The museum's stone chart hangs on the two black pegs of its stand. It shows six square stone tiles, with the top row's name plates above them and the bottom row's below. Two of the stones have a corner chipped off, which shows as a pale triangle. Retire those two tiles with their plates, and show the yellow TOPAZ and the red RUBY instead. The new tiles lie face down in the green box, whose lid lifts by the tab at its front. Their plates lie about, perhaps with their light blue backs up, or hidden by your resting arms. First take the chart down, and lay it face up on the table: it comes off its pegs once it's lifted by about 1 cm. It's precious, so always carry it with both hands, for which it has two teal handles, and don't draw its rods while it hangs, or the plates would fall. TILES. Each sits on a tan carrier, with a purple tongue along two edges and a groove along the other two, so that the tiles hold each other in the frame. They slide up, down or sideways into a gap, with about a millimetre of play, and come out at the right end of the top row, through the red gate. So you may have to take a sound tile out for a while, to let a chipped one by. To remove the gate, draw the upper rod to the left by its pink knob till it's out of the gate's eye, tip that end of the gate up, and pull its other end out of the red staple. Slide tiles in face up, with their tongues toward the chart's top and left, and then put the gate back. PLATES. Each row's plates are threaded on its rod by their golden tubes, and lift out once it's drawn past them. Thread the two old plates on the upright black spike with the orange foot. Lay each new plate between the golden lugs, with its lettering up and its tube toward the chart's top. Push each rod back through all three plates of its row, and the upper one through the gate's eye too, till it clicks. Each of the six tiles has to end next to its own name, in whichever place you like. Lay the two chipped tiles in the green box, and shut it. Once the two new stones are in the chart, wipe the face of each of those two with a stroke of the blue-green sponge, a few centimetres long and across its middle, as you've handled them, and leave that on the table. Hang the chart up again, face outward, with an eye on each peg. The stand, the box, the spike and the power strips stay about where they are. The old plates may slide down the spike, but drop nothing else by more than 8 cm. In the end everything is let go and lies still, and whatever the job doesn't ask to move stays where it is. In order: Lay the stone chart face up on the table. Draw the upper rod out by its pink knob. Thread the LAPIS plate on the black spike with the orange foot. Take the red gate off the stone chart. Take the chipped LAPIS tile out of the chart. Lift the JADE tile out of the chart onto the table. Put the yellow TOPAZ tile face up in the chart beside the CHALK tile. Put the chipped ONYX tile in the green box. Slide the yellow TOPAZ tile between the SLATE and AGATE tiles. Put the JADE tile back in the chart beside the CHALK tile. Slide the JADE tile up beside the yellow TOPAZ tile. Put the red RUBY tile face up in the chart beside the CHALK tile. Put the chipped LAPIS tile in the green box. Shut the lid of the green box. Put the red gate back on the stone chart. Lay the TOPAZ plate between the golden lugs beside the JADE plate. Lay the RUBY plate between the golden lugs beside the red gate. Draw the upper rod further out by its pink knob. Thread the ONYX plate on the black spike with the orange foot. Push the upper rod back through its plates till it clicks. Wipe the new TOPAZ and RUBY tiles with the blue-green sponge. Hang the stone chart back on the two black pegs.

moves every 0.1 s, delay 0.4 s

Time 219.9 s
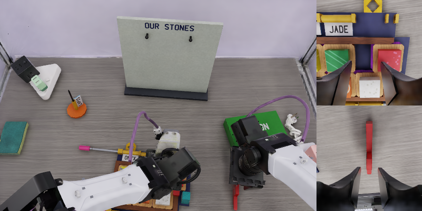C557 R557698312502598519599501486029 L504701320506583556599501489048

R501517495 L504485503502500497500
R501514495 L505485504503500496500
R501513494 L505486504503500496500
R502513494497501500500 L506486505503500496500
